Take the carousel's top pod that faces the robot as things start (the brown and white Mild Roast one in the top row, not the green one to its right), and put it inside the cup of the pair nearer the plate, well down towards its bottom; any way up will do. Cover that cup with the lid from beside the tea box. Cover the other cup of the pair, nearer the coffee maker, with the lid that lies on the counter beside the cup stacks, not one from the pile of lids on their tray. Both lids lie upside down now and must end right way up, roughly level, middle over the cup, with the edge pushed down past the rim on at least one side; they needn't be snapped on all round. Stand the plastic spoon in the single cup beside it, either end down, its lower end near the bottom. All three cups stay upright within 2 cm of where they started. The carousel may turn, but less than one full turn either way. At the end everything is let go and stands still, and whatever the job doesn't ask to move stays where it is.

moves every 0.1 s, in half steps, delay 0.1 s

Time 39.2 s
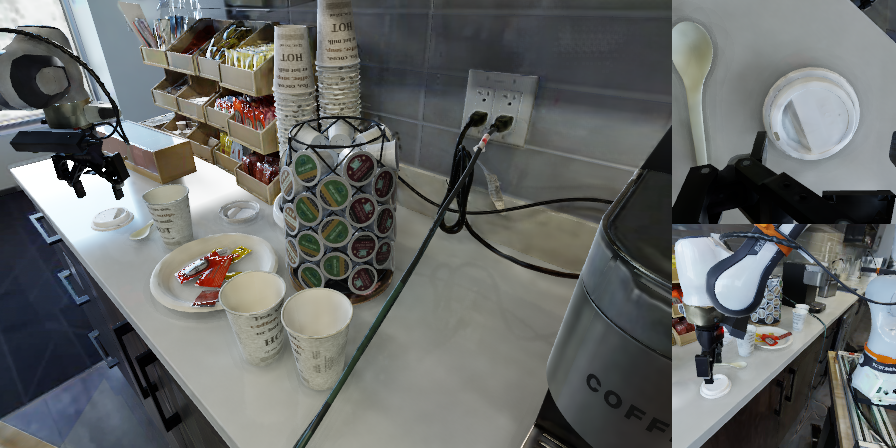C531 R368601444500600500401500511089e361466349

R501502504
R501502504
R501502504
R501502504
R501502504
R501502504
R501502504
R501502504
R506528507
R510556508
R510570508
R508574509
R504566507
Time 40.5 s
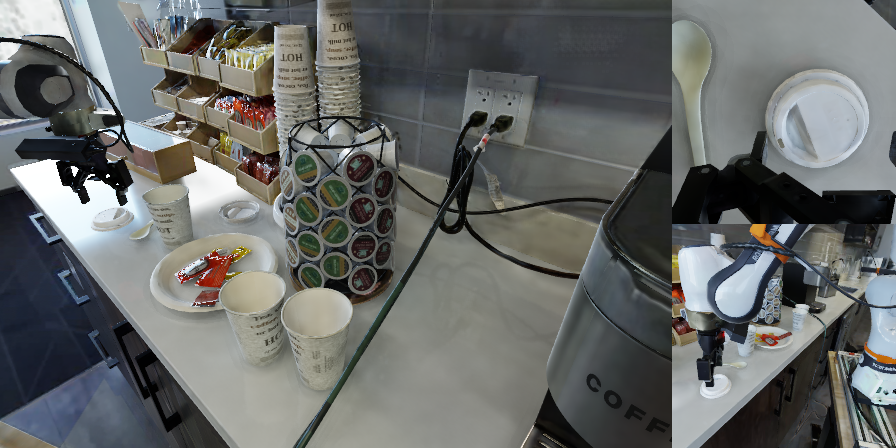C531 R369607444499600500401499512089e361467352

R500554508
R498534511
R499518513
R499508513
R501504512
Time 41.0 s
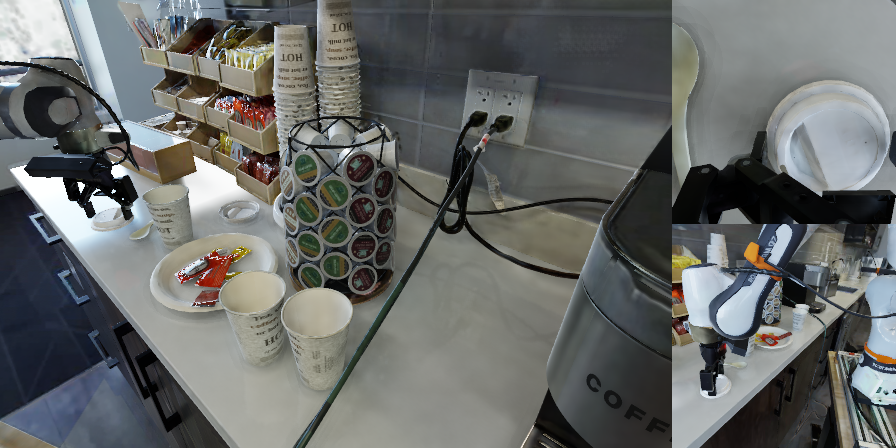C531 R369614444500600500401500512089e360471357

R500504510
R500504508
R499506506500498500460
R499506504500500500460
R498504502500500500460
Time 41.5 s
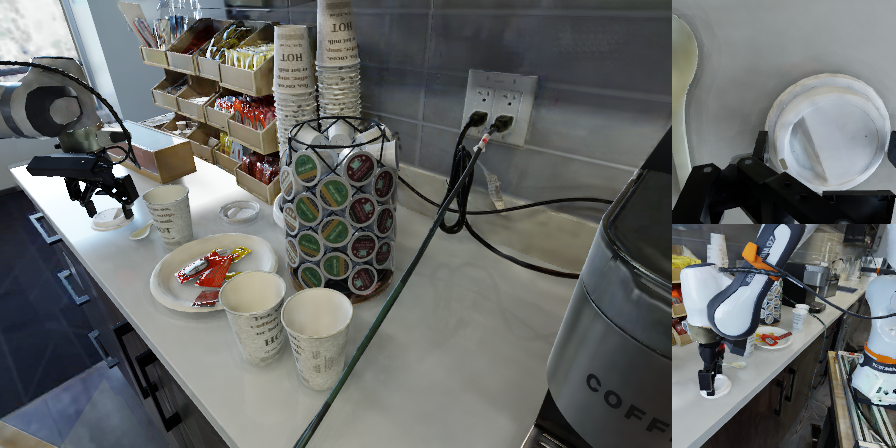C531 R369614445500600500401500511083e360471357

R500504498500500500460
R500504498498500500460
R499504496498500500460
R500504498
R499504496
R499504496
R499504496
R501484496
R501464496
R510440488
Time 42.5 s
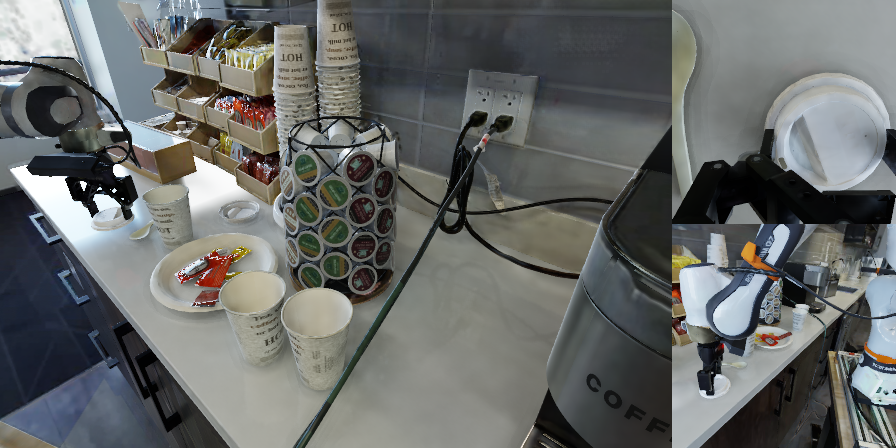C531 R369614445500600500401500511079e361471357

R516414480
R526394468
R536380458
R543380444
R547386433
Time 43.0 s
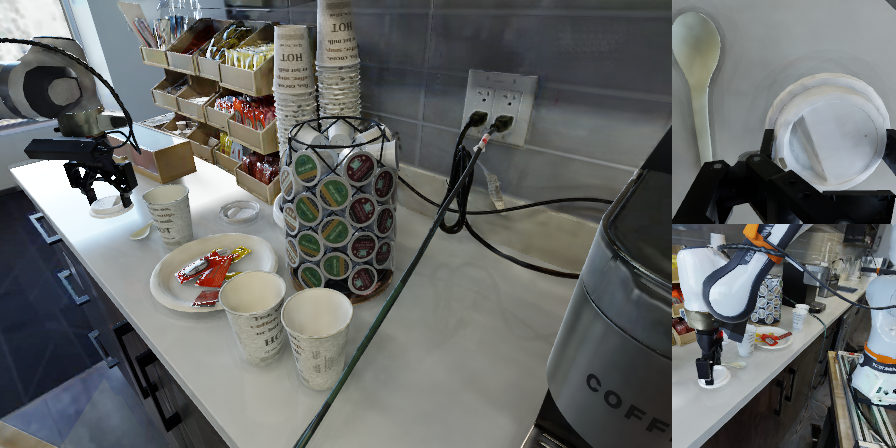C531 R372604445498600500401498512079e362467352

R551394422
R552402418
R555410413
R557416410
R558422406
